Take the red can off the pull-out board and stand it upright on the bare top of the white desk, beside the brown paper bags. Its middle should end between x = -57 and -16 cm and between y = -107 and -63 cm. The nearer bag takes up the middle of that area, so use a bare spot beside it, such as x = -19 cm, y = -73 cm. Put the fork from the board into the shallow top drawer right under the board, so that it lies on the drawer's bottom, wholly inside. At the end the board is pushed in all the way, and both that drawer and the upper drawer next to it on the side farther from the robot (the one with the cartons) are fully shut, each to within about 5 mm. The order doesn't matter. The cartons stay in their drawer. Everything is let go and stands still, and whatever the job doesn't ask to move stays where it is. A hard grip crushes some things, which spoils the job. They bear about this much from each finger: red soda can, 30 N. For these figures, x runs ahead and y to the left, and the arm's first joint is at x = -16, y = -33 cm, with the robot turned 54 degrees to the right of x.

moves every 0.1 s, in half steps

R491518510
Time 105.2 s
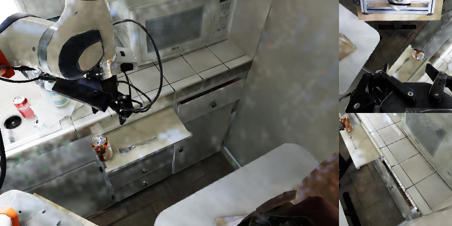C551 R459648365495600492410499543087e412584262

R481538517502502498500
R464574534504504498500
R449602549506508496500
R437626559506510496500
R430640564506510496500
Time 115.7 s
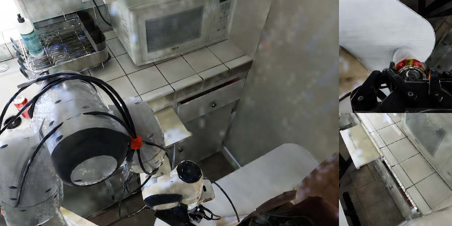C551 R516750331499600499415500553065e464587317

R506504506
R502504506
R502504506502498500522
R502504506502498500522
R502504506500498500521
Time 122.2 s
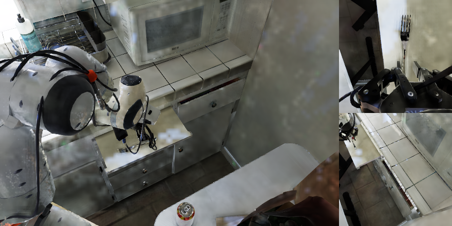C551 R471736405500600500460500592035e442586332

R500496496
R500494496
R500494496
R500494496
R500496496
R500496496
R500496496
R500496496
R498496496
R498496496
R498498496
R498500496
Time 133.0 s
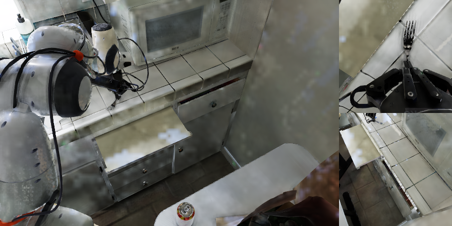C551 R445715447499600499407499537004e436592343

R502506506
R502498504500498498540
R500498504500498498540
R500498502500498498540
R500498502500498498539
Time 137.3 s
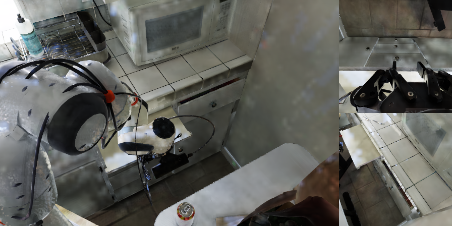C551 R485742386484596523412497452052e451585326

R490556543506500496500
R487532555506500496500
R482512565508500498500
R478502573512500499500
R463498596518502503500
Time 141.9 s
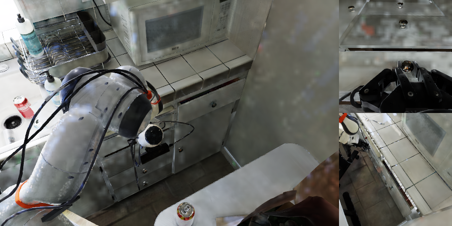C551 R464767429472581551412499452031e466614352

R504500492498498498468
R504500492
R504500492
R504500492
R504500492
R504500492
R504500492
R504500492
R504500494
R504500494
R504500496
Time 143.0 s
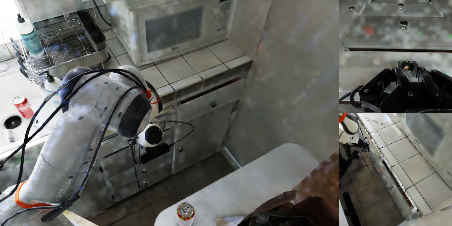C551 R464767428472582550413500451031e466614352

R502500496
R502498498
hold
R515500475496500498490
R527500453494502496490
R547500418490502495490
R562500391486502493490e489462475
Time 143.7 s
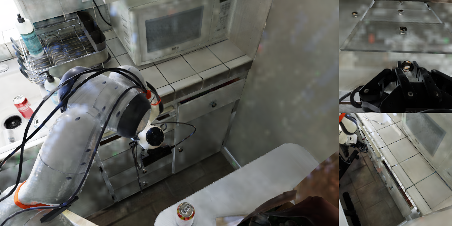C551 R467767423473584547413500450031e465612351

R573500370484502493490e490458471
R578500362482504491490
R576500362482504493490
R573498368482504493490
R564498385484506495490
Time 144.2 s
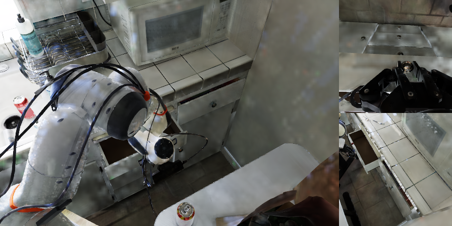C551 R480767400479590538414501449031e464605346

R556498399488506495490
R542498426490506497490
R531498448494506500490e499490490
R516498473496506500490e496494496
R507498490
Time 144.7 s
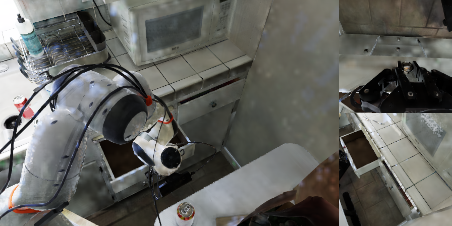C551 R489767384482593532414501450031e465603343

R498498504500506502514
R495498510502504502514
R495498510502504504514
R493498512502504504510
R487496515502504504500
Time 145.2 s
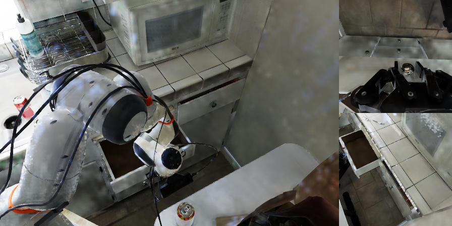C551 R490767383483593531413501451045e465603343

R487496515502504504500
R487498515
R491498512
R494498508
R498500506
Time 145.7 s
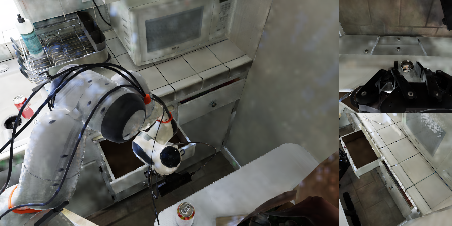C551 R488767385482593532412500452046e465603343

hold
hold
hold
hold
hold
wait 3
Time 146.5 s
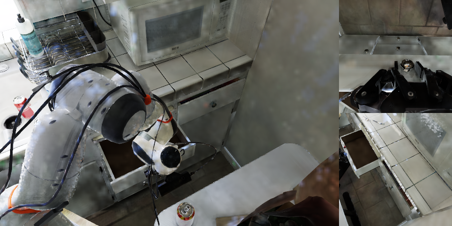C551 R488766385482593532412500452046e465602342

R504478496498500498500
R504454492494498498500
R509406482488498493500
R510366472484498491500
R497338480481504487500
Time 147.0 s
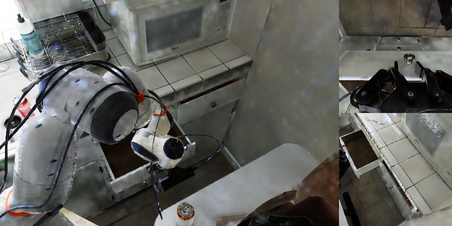C551 R491759385482594529412499452046e462598339

R479332489479510487500
R468372492485510489500
R451392511486518493500
R455428510488518495500
R453430525486522495500
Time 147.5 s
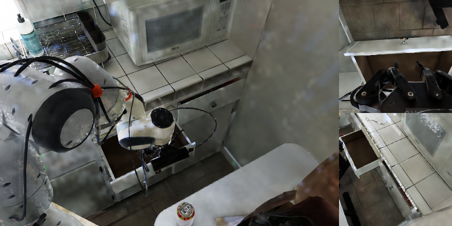C551 R487734390490597521408499460046e445583324

R459444526488520495500
R452432541486524497500
R458440532490520497500
R451424545488526497500
R464438536490522497500
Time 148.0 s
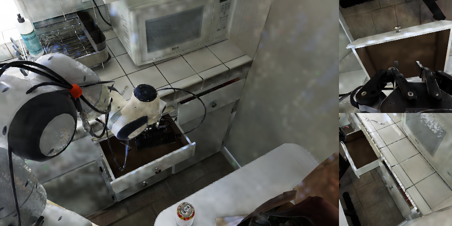C551 R480723398494599516403498474046e439579317

R453422557488528497500
R444410577484536495500
R428412604482542495490
R417418626482546495490
R408448639484548497491
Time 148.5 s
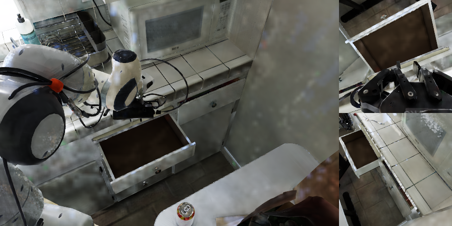C551 R466707414497600509400497499036e435578315

R410476647484550497500
R418508646484548497500
R426528644484544495500
R441536627484536495500
R452534613486530495500
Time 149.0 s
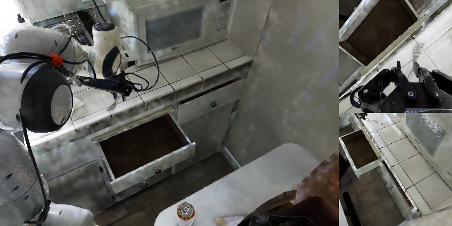C551 R449703437497600504404496527035e432583329

R467528588488522493500
R478522569492518494500
R490516543494510494500
R497514526494504494500
R501512514494502496500
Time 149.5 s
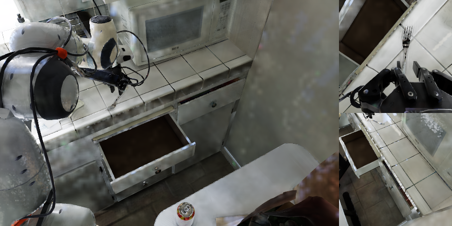C551 R445705446498600502407497536035e431588338

R502510508494500496500
R502510506496500496500
R502512506496500496500
R502512506496500494500
R502510504
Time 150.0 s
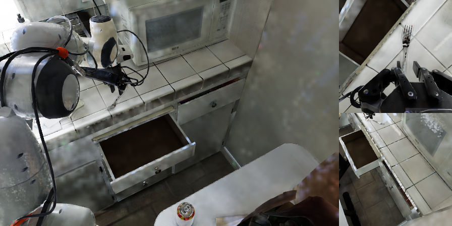C551 R445706447499600500407499536035e431589339

R502506504
hold
R504498500
R502496498
R500496498
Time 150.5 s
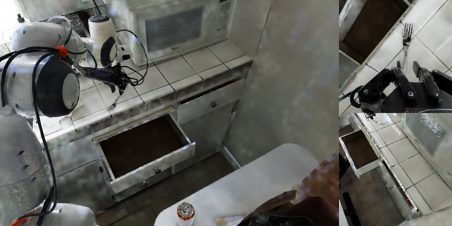C551 R445707447500600500407500536035e431590341

R498498496
R498498496
R498498496
R498498496
R500498496
R500498496
R500498496
R500498496
R500498496
R500498496
R498498496
R498498496
R498498496
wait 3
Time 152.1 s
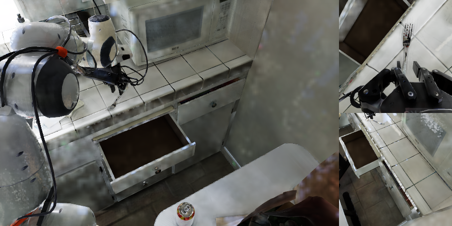C551 R445706447500600499407500536035e431590340

hold
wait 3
R500516508
R501530512
R501544514
R501554518
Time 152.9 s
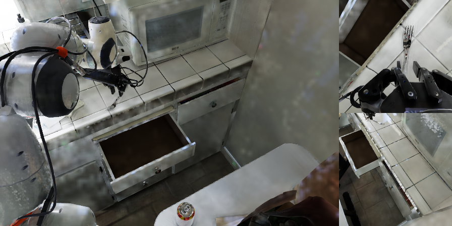C551 R445708446500600498407501536035e431590341

R501556520
R501554520
R501540518
R501528518
R501518518504500502464
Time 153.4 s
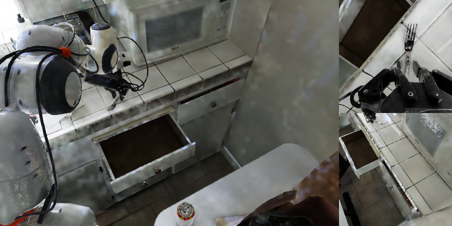C551 R445714446501600498407501536034e431592344

R501512518504500502464
R501512518504500502467
R501512518504500502476
R499512516504500502485
R499510512502500502494
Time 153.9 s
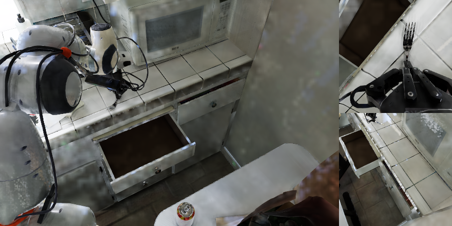C551 R445715447501600500407501536004e431592344

R499510510500500502495
R500510506500500502495
R500510506500500502495
R500510506
R500510504
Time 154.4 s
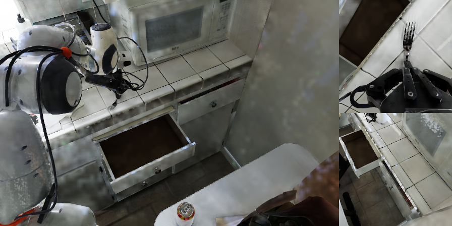C551 R445715448500600500407500536004e431592344

R500510504
R500510502
R502494494
R507480488
R509464482
R511448477
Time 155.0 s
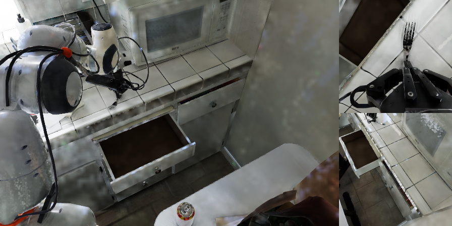C551 R446715449500600500407500536004e431593344

R509442474
R506438472
R502446472
R500456472
R499466474
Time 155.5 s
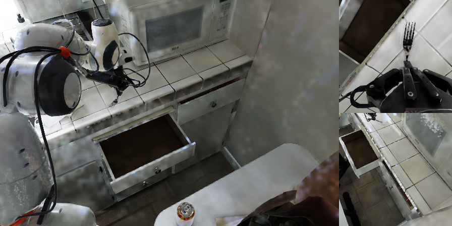C551 R447710448500600501407500537004e431591342

R499472474
R499476476
R499482482
R501490488
R500498494
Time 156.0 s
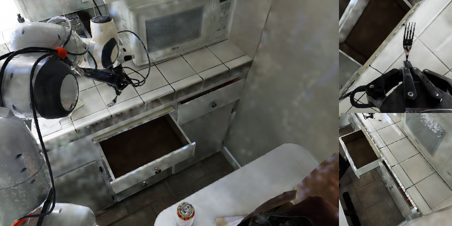C551 R447706445500600500407500536004e431589339

hold
R502506502
R502504504
R502502506
R502502508
R502502508
R502502508
R502502508
R502502508
R502502508
R502502508
R502502508
R502502506
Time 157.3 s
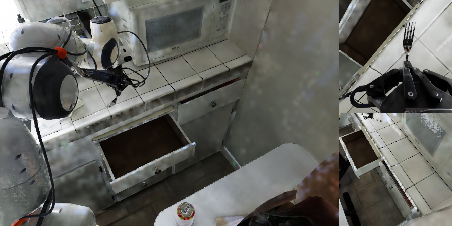C551 R447706445500600500407500536004e431588338

R502502506
R502502504
hold
hold
hold
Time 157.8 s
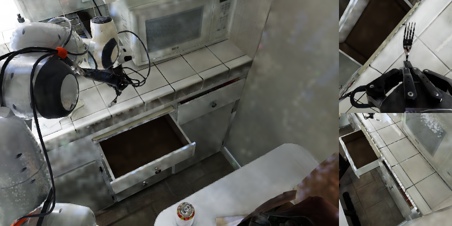C551 R447707445500600500407500536004e431589339

R515500479
R530500462
R558500423
R578498388
R592492357
R595486339
